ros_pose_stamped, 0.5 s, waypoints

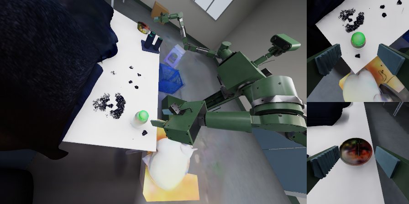R 810 -716 160, 82 -1 -57, -1 -100 0, 69. L 770 503 201, 35 -30 -89, -65 -76 0, 73. Base. Camera 938 653 495, -35 -55 -76, -90 -4 44
right_pose: {position: {x: 0.8102, y: -0.7164, z: 0.1601}, orientation: {x: 0.886, y: -0.002, z: 0.464, w: 0.003}}
right_gripper: {position: 0.0695}
left_pose: {position: {x: 0.7699, y: 0.5033, z: 0.2009}, orientation: {x: 0.912, y: -0.336, z: 0.222, w: 0.082}}
left_gripper: {position: 0.0730}
base: {forward: 0.0000, left: 0.0000, turn_left: 0.000}

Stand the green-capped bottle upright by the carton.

finished: true
